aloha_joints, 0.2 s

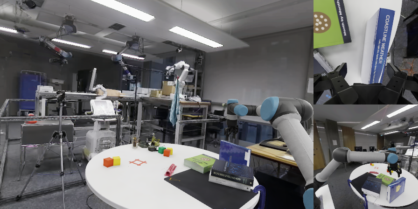R joints -219 -43 48 -102 -96 -31, 708 -445 228, 2 -16 -99, -15 -98 15, 75. Camera 74 917 530, 74 -67 -6, -66 -75 7
[-3.830, -0.743, 0.839, -1.776, -1.681, -0.542, 0.89]

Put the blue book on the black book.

[-3.898, -0.676, 0.656, -1.566, -1.584, -0.499, 0.88]
